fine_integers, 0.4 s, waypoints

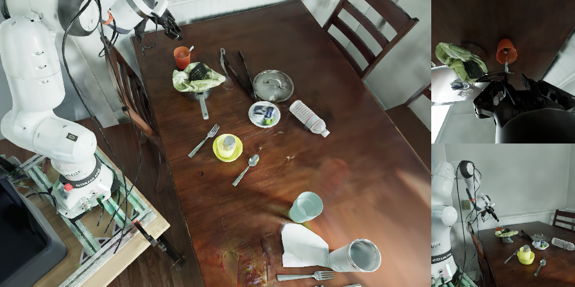R 646 237 180, 45 -28 -85, 58 82 3, 44. Camera 47 -571 1066, 33 32 -89, 71 -70 2
64558,23725,17963,7972,24716,-1859,4426

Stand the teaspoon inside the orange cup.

63155,23165,18474,7912,25121,-2080,4478
